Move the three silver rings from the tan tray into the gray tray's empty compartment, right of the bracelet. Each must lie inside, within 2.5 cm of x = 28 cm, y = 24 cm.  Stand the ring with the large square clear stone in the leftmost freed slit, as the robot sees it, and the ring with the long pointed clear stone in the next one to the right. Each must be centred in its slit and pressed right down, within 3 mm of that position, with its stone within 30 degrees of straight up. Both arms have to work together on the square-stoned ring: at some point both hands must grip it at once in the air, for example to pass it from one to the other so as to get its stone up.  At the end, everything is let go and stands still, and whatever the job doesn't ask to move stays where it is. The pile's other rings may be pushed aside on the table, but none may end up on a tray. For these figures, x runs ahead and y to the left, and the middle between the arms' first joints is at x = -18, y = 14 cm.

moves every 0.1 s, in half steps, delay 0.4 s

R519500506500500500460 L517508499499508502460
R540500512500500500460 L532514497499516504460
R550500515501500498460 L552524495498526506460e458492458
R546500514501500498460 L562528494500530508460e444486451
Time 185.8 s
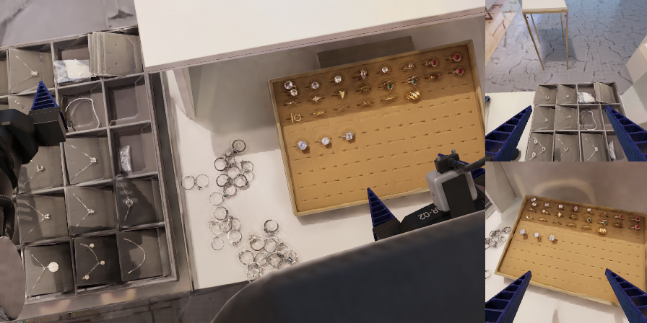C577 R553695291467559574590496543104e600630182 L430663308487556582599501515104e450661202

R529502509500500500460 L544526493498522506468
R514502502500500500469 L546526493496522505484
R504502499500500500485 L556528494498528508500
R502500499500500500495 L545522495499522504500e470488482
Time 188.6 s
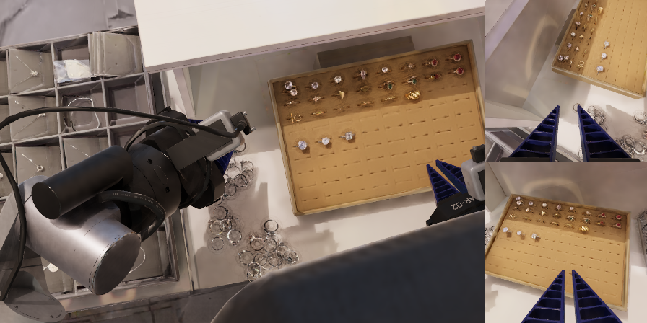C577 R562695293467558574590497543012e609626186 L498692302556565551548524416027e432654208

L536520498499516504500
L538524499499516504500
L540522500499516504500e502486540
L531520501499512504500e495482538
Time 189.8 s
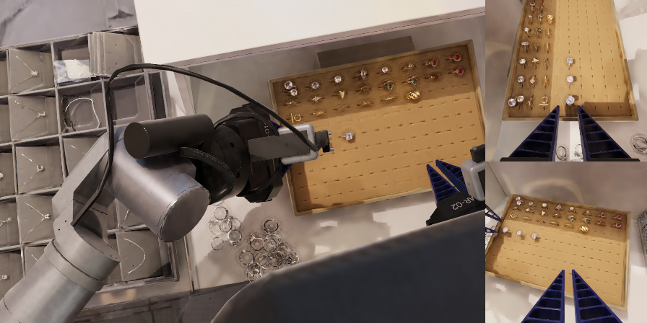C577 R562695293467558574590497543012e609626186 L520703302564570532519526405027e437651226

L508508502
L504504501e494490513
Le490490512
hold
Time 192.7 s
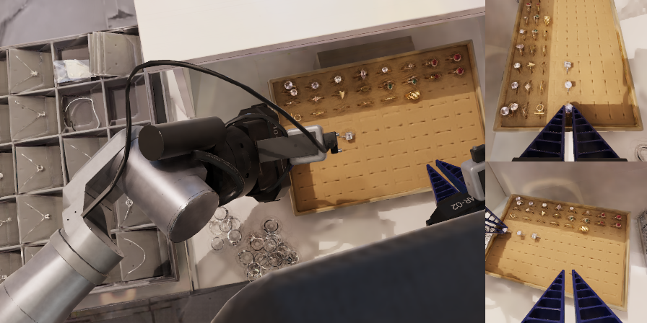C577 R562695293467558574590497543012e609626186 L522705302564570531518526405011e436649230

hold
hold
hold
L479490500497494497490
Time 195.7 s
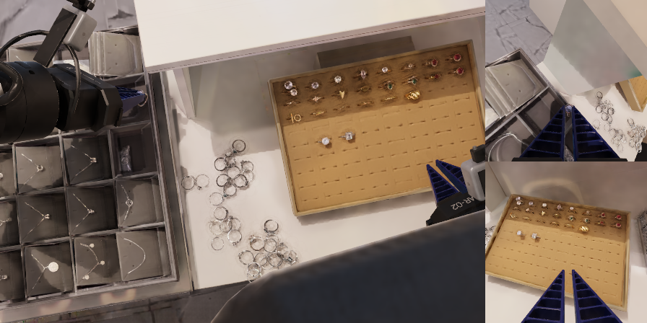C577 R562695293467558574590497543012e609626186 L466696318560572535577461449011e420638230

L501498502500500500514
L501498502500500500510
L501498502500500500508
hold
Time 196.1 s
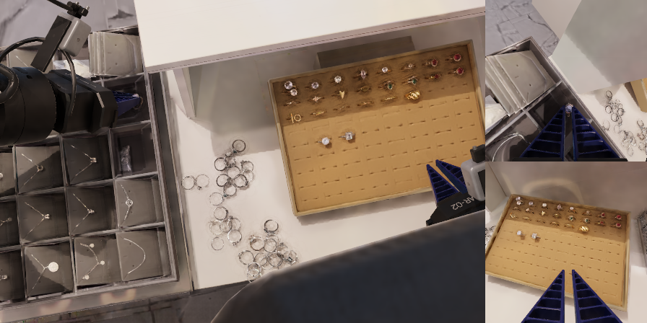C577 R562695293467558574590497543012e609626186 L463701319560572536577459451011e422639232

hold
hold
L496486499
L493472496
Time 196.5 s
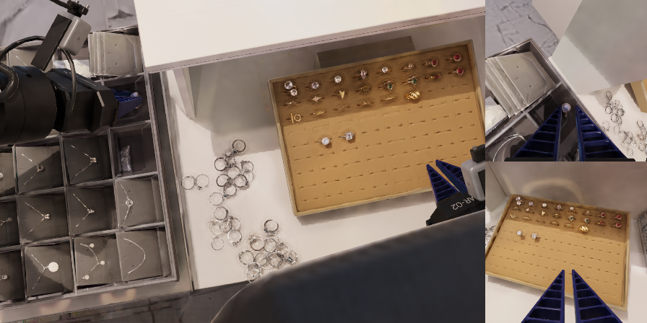C577 R562695293467558574590497543012e609626186 L463701319560571536577460451021e422639232

L489456496
L491450495
L494468498
L498490499
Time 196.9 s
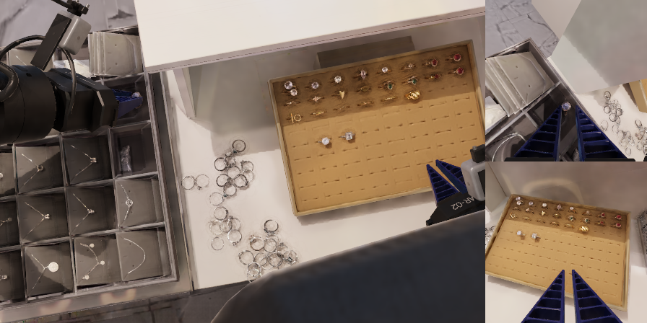C577 R562695293467558574590497543012e609626186 L463700319560572535577459451021e421638232

hold
hold
L514494488506506502500
L528488477511514505500
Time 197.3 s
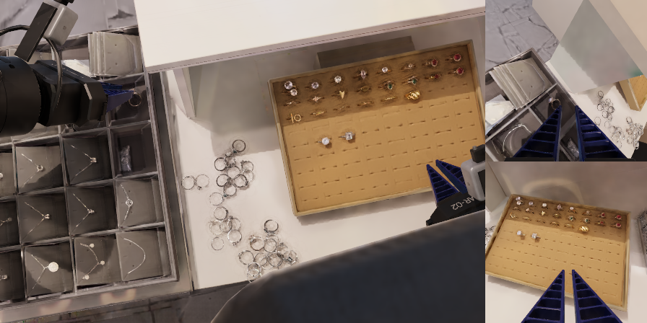C577 R562695293467558574590497543012e609626186 L462693318560572536577460451021e418636230

L544482465517520507500
L552478459520524510500
L542486467515518507500
L543484469515518507500
L547484462518522510500
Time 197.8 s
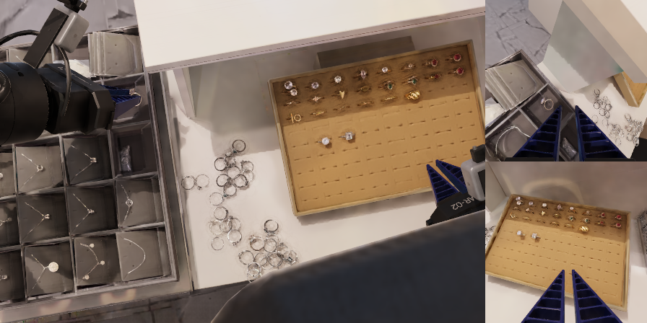C577 R562695293467558574590497543012e609626186 L466691315561571536575464444021e417637228

L543486469515520507500
L546494474515520507500
L556498475520522510500
L551498476515518507500
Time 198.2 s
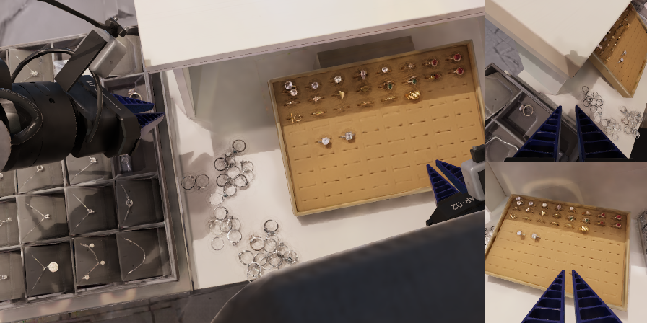C577 R562695293467558574590497543012e609626186 L475687308561571535568476431021e416638223

L554504481513518506500
L560510487517522507500
L561508485515520507500e528522504
L556514494515516507500e531522507
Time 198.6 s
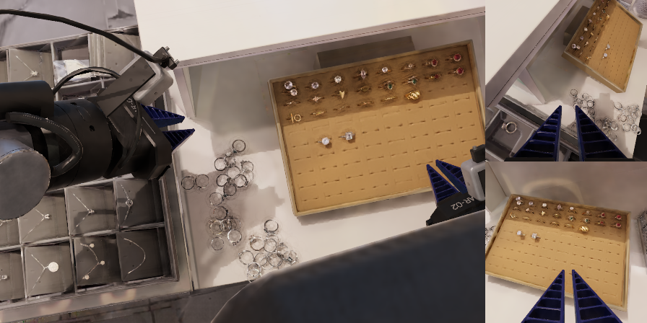C577 R562695293467558574590497543012e609626186 L484686303562570535558489419021e417640221

L564522495515518507500
L568526496515520507500
L567526500515520507500
L566530501515520507500
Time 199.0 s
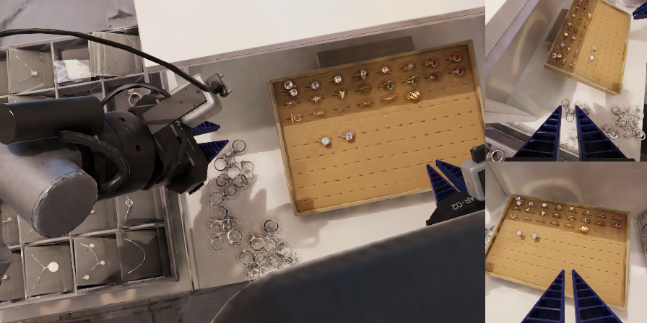C577 R562695293467558574590497543012e609626186 L495688301563570534547501412021e421643222

L567532500515520507500
L542520500509512505500
L539520502507510504500
L544524507509510505500
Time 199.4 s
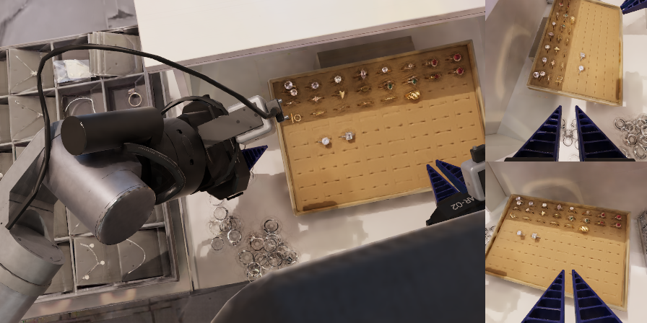C577 R562695293467558574590497543012e609626186 L509693301564569533534513407021e427647225

L549526503507512504500
L534522504507508504500
L526516504505506504500
L520516502
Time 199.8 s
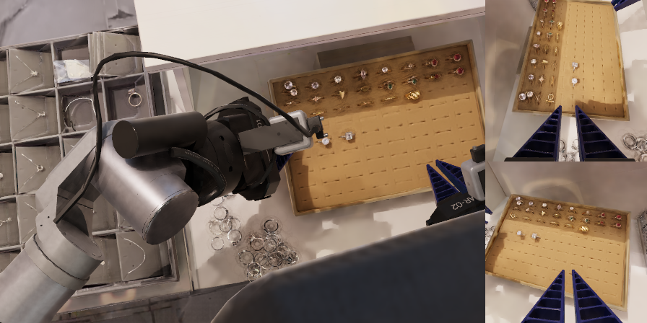C577 R562695293467558574590497543012e609626186 L519698301565569532525521405021e433649228

L515514507
L511514505502502501500
L511510505
L510510503
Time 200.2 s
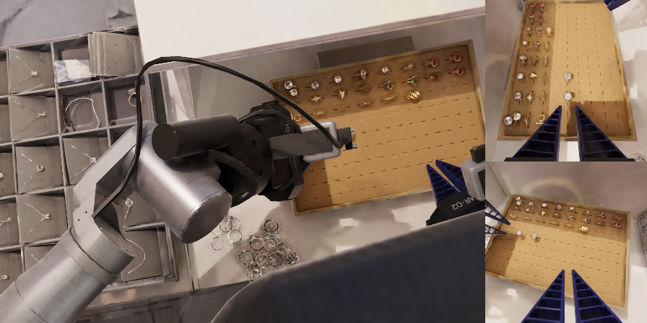C577 R562695293467558574590497543012e609626186 L526702302565570531519525405021e439650230

L509508505e498492512
L509508505e497490516
L505508504
L504506501
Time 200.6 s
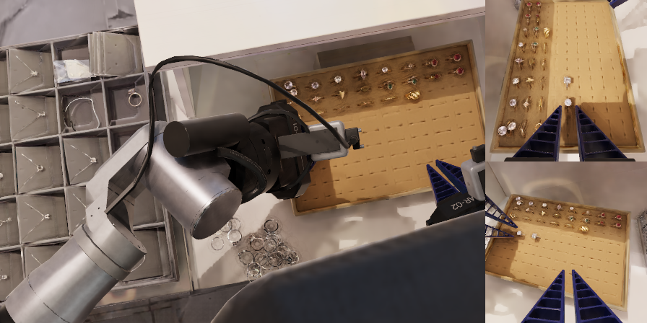C577 R562695293467558574590497543012e609626186 L528704303565569531518526405021e441650231

hold
hold
hold
hold
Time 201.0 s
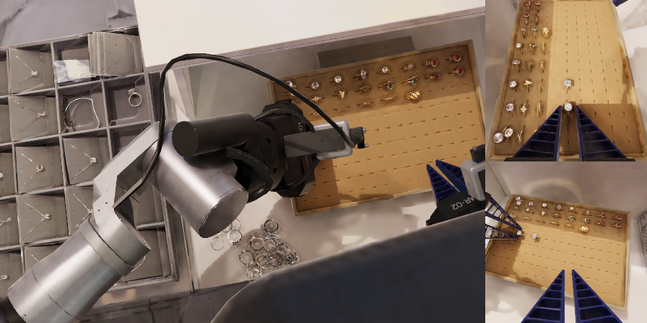C577 R562695293467558574590497543012e609626186 L530706303565570531518526405021e441649233

L500500500502500501480
L500500500502500501480
L501500498500500500492
L500500500500500500493
L500500500500500500493
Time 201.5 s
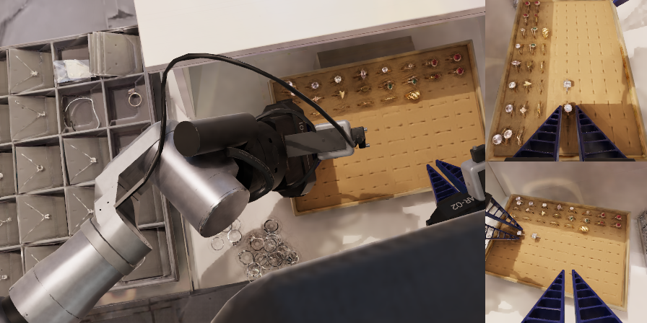C577 R562695293467558574590497543012e609626186 L530706304565569531518526405015e441649233

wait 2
L499490496
L500480494
L501466490
L502458488
L502470494
L499488502
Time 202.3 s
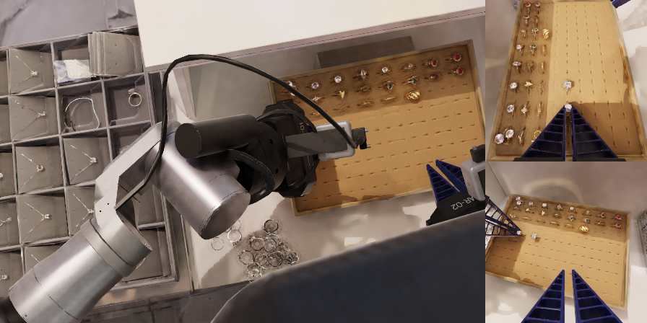C577 R562695293467558574590497543012e609626186 L530704303565569532518527405009e441649233

L497498503
L497498503
L497498503
L497498503
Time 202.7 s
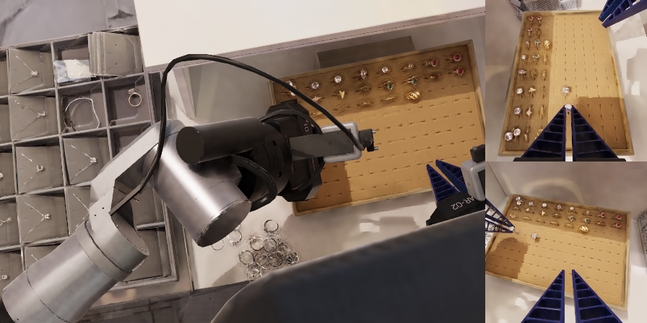C577 R562695293467558574590497543012e609626186 L531699301565569531518526405009e440649233

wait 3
L477492501495494496493
L452482500489488495493
L435478499487484494493
L437474495486482491493
L434474497485482493493
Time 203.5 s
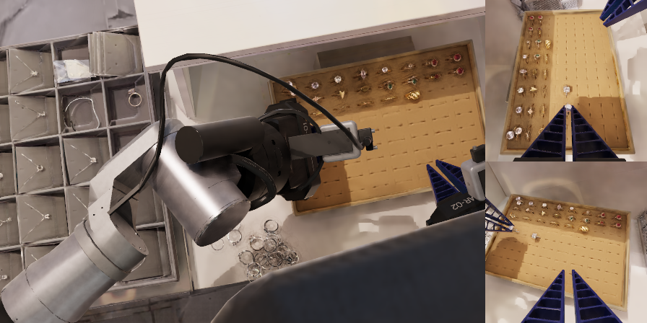C577 R562695293467558574590497543012e609626186 L530698301565569532519526405009e439648233

L459484498491490495493
L459482498493490496493
L445480494487486494493
L431474500485482493493
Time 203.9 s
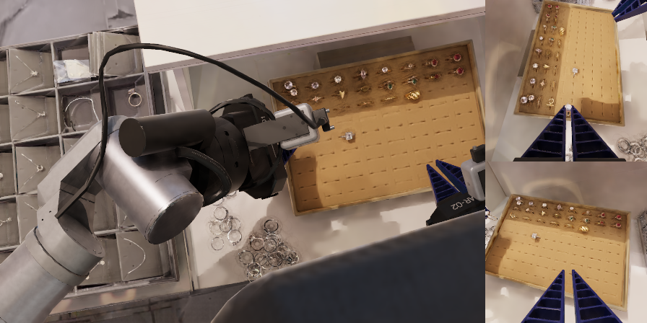C577 R562695293467558574590497543012e609626186 L517694301564569532531516406009e431647229

L458484500491488495493
L458488502491488495493e485498481
L444488500486482491493
L433486507486480491493
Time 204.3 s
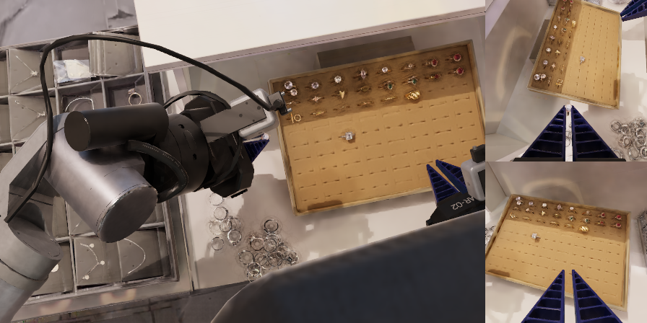C577 R562695293467558574590497543012e609626186 L506689301564570533540507408009e425644226

L436492512483480493493
L432498517481478492493
L445500517485482493493
L447508522486480491493
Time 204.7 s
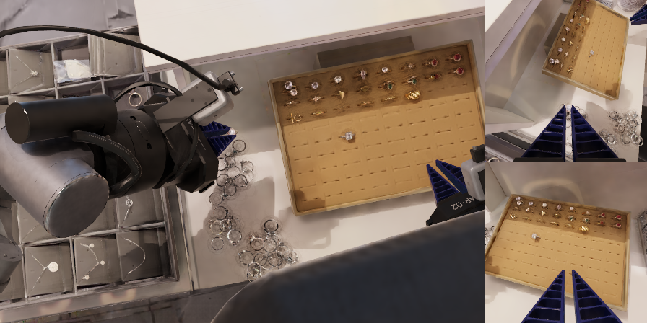C577 R562695293467558574590497543012e609626186 L496686301563569534550497413009e420643222

L443514529482478490493
L451512525485482493493
L456514528485482493493
L452522533482478490493
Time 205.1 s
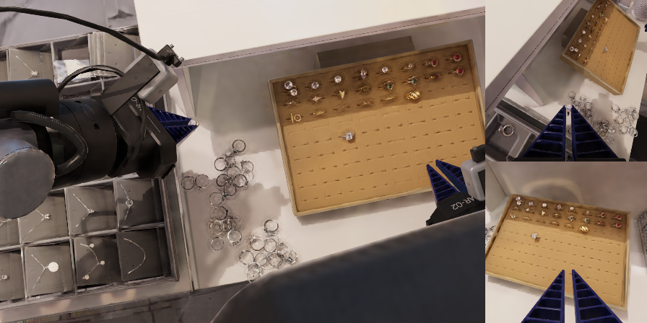C577 R562695293467558574590497543012e609626186 L484685304563570535560485422009e417640221

L460520529485480493493
L460522528485482493493
L454526534484480491493
L463522526487484494493
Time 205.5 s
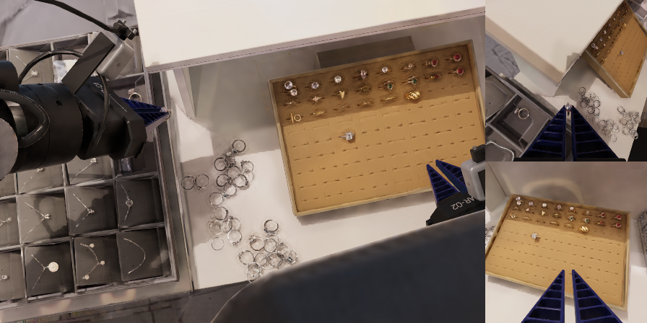C577 R562695293467558574590497543012e609626186 L474688310562570535569473433009e417639223

L477524514493492496493
L482532511495494496493
L481540509496494499493
L488536507
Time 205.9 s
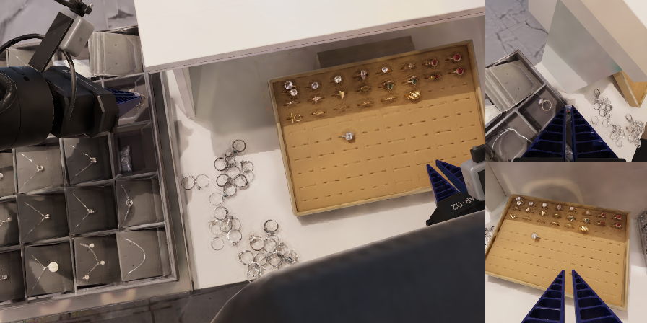C577 R562695293467558574590497543012e609626186 L465693316560571536576463447009e418638228

L496522501
L500508500
L504502499499500498514
L504502499499500498513
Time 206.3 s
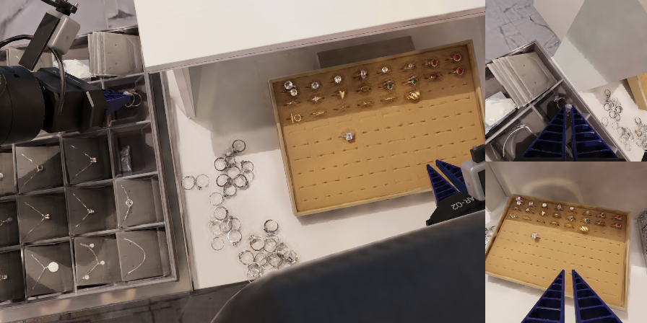C577 R562695293467558574590497543012e609626186 L460699318560572537578460451009e420638230

L502502499500502500509
hold
hold
hold
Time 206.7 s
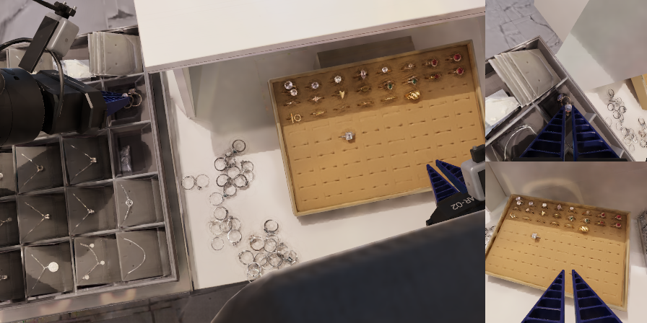C577 R562695293467558574590497543012e609626186 L460701318560571536578460452016e421638231

L499486498
L495472496
L489456496
L489450496
L492470498e496500493
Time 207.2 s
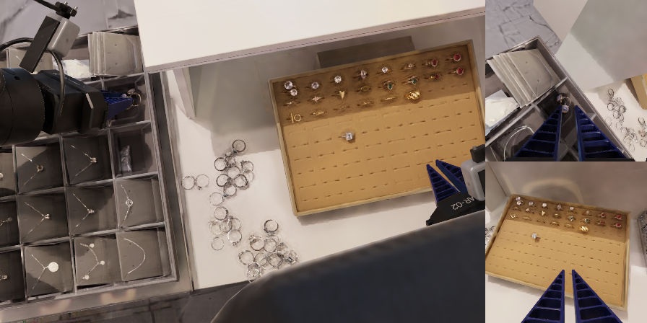C577 R562695293467558574590497543012e609626186 L460700318560571536577460451020e420638231

L496490499e503506497
hold
hold
hold
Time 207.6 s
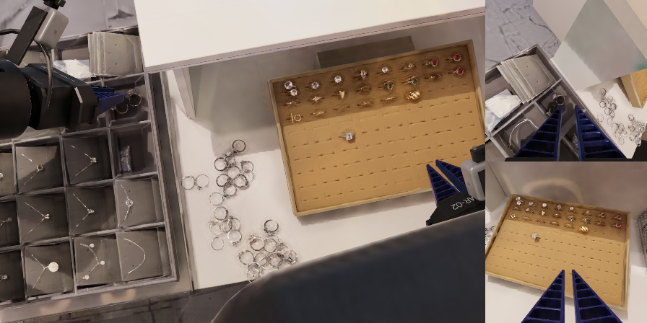C577 R562695293467558574590497543012e609626186 L459693317560571536577460451020e418636230

hold
L516496490506504502500
L531490482509510505500
L548484473515518507500
L558482468518522510500
L547488470513518506500
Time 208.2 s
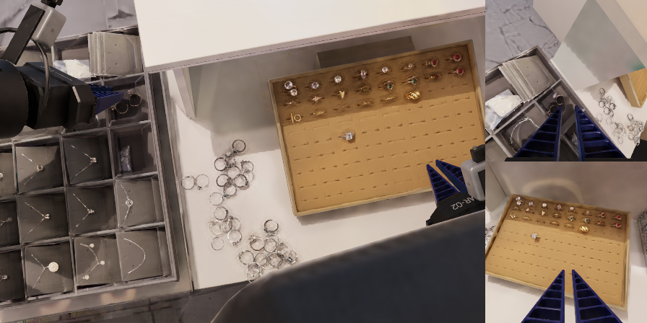C577 R562695293467558574590497543012e609626186 L459692317560571536577460450020e418637229

L548486473513516506500
L553484470516520509500
L551486472513518506500
L549492475513518506500
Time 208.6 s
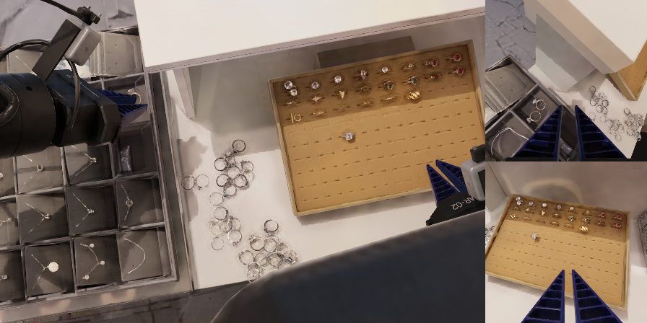C577 R562695293467558574590497543012e609626186 L470688311561570536571470436020e417639224

L558494474516520509500
L555494477515516507500
L557500484513516506500
L565508486515520507500
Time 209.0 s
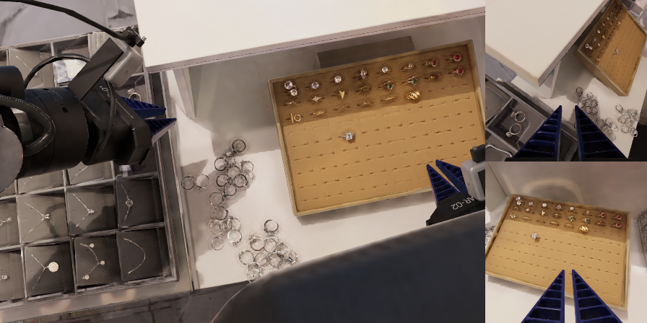C577 R562695293467558574590497543012e609626186 L478686307562570535565480427020e418641221

L565504486513518504500e527520506
L561510492513516506500e531520507
L566518495515518507500
L571518494513518506500
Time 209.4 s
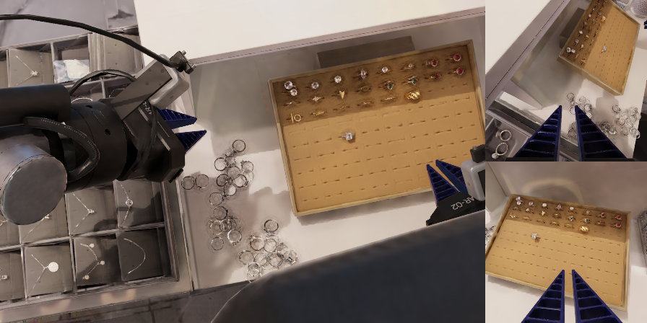C577 R562695293467558574590497543012e609626186 L489686303562570535556491418020e420643221

L567522500513516506500
L568524504513518506500
L566528501512516508500
L566526503512516508500
